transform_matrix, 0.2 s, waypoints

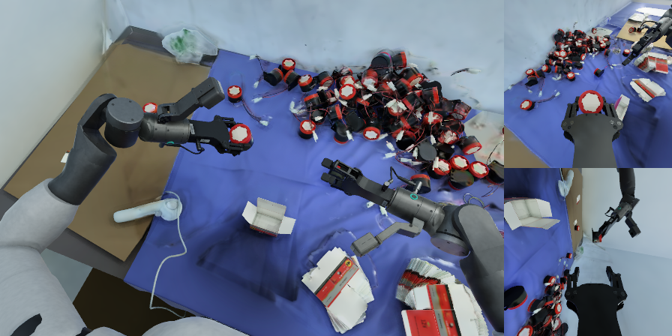R 451 -41 253, 24 96 -14, -10 17 98, 66. L 473 169 254, 51 -69 -51, -82 -58 -4, 51. Camera 115 14 807, 45 16 -88, 34 -94 0
right matrix: -0.965 -0.103 0.243 0.451 0.224 0.170 0.960 -0.041 -0.140 0.980 -0.141 0.253; gripper: 0.066
left matrix: 0.265 -0.815 0.515 0.473 -0.436 -0.578 -0.690 0.169 0.860 -0.042 -0.509 0.254; gripper: 0.051

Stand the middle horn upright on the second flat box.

right matrix: -0.965 -0.098 0.241 0.448 0.223 0.168 0.960 -0.049 -0.135 0.981 -0.141 0.253
left matrix: 0.350 -0.677 0.647 0.464 -0.357 -0.735 -0.576 0.236 0.866 -0.030 -0.499 0.244; gripper: 0.011
